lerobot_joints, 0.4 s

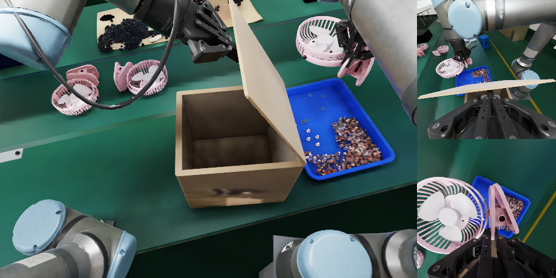R joints -83 -84 -101 -84 92 52, 463 -370 288, 1 1 -100, -70 -72 -2, 9. L joints -104 -65 -108 -76 46 63, 279 -97 456, 6 -76 -65, -100 -7 -1, 0. Camera -80 -115 761, 51 12 -85, 13 -99 -7
{"right_j1.pos": -82.7, "right_j2.pos": -84.4, "right_j3.pos": -100.8, "right_j4.pos": -84.4, "right_j5.pos": 92.3, "right_j6.pos": 51.6, "right_grip.pos": 11, "left_j1.pos": -104.3, "left_j2.pos": -64.7, "left_j3.pos": -108.2, "left_j4.pos": -76.0, "left_j5.pos": 45.7, "left_j6.pos": 62.9, "left_grip.pos": 0}

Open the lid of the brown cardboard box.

{"right_j1.pos": -93.8, "right_j2.pos": -80.3, "right_j3.pos": -92.6, "right_j4.pos": -97.4, "right_j5.pos": 91.6, "right_j6.pos": 53.8, "right_grip.pos": 0, "left_j1.pos": -118.3, "left_j2.pos": -82.5, "left_j3.pos": -97.6, "left_j4.pos": -60.8, "left_j5.pos": 46.0, "left_j6.pos": 54.7, "left_grip.pos": 0}
